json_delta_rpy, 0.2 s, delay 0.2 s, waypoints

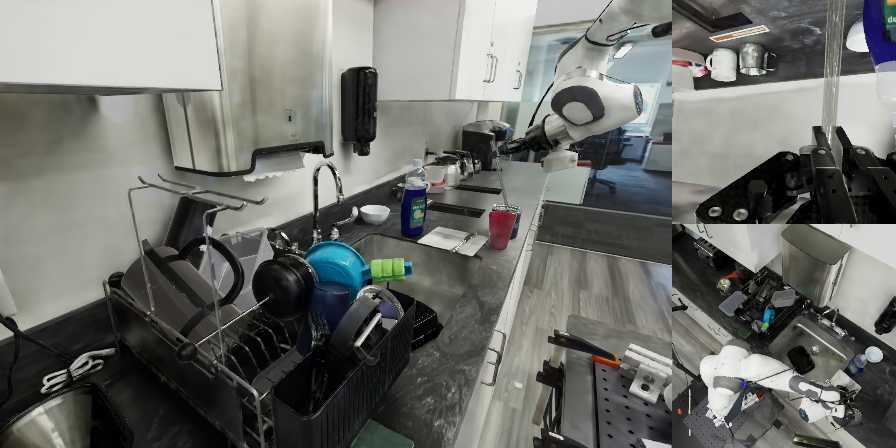R 434 -543 293, 82 -37 -44, 41 91 -1, 9. Camera 256 568 437, 54 -77 -34, -82 -57 -1

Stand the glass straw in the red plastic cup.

{"arm": {"position": {"x": 0.0, "y": 0.0, "z": -60.0}, "rotation": {"roll": -0.2, "pitch": -0.2, "yaw": 0.3}, "grip": 0.00}}
